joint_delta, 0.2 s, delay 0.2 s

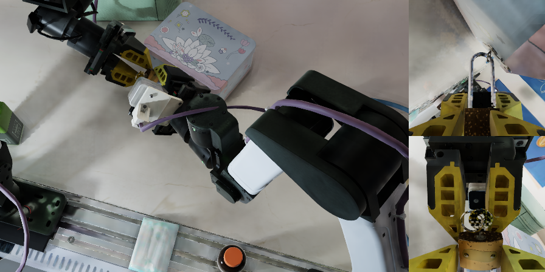R joints 62 122 41 72 10 -41, 260 121 84, 60 78 -14, 64 -37 67, 29. L joints -2 109 57 -49 66 -30, 272 144 81, -10 -91 -41, 65 -37 66, 18. Camera -92 -70 701, 40 11 -91, 28 -96 0

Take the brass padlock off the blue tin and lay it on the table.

R500500498491499497471 L501502502496507504515
